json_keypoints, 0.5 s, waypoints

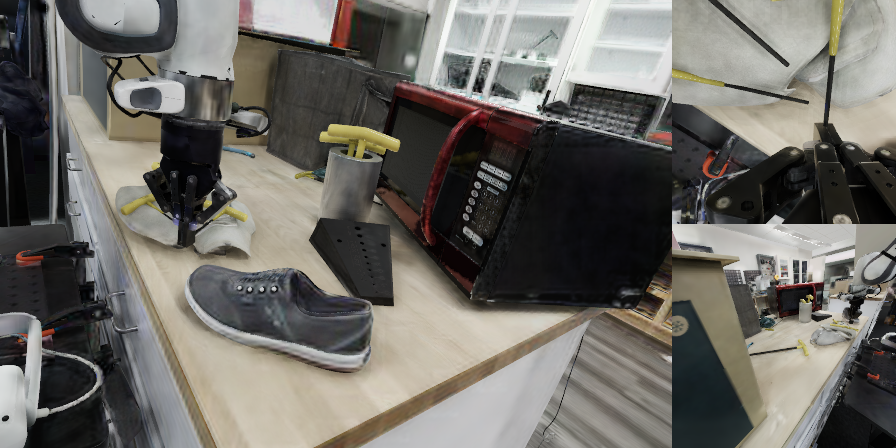R 315 -152 45, -1 0 -100, 61 -80 -1, 3. Camera 144 -657 307, 61 70 -38, 79 -59 18
{"arm": {"points": [316.4, -152.2, 164.5, 307.9, -143.1, 44.6, 321.9, -161.6, 44.5]}}

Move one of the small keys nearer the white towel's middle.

{"arm": {"points": [345.4, -140.8, 194.5, 327.8, -134.8, 75.5, 344.1, -147.1, 74.2]}}
